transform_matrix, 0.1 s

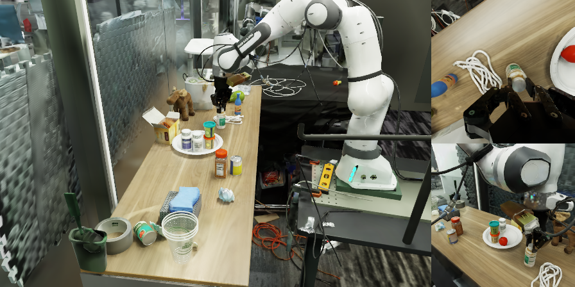R 595 -202 92, 1 1 -100, 37 93 1, 28. Camera 201 1320 769, 23 -85 -48, -96 -27 0
matrix: -0.929 0.370 0.011 0.595 0.370 0.929 0.006 -0.202 -0.008 0.010 -1.000 0.092; gripper: 0.028

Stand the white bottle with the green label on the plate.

matrix: -0.929 0.369 0.001 0.593 0.369 0.929 0.005 -0.201 0.001 0.006 -1.000 0.095; gripper: 0.000
